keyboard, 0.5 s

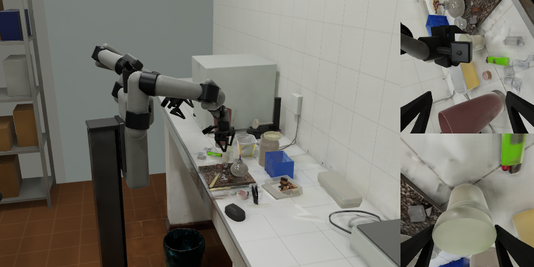R 127 737 1824, 15 99 -7, 42 0 91, 61. L -63 591 1937, 67 59 -45, -54 80 26, 78. Camera 814, 0 34 94, 100 0 0

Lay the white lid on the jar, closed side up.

R> d2 r1 w1 x6
